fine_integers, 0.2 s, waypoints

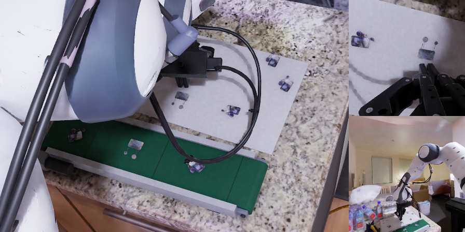R 590 -27 31, 0 0 -100, 9 100 0, 8. Camera 9 -204 863, 51 19 -84, 10 -98 -16
58963,-2666,3137,1354,31362,-43,778

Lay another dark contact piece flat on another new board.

59127,-2464,2881,1324,31373,-12,0
